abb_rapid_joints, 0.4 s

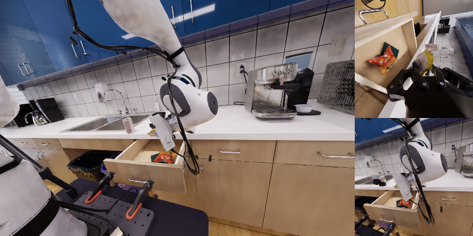R joints -35 16 -2 -141 68 109 -71, 424 -63 248, 37 82 -44, 14 42 90, 51. Camera -11 -343 464, 89 33 -30, 30 -94 -14
MoveAbsJ [-35.2,15.9,-2.1,-141.4,67.9,108.7,-71.2], vmax, fine, tool0;
g_MoveTo 51.5;

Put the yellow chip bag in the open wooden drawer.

MoveAbsJ [-29.5,9.0,-0.5,-148.3,63.8,117.1,-70.1], vmax, fine, tool0;
g_MoveTo 51.9;
